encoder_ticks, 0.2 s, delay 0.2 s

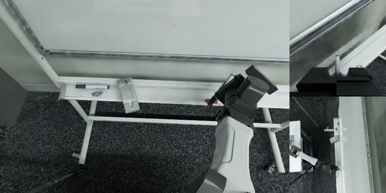R joints -33 139 107 3 -9 19, 564 -317 106, 81 -33 -49, -53 -77 -36, 15. Camera 240 -28 695, 45 -1 -89, 0 -100 1
1672,3632,3261,2077,1941,2261,15

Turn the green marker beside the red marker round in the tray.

1667,3822,3562,1909,2183,2743,11
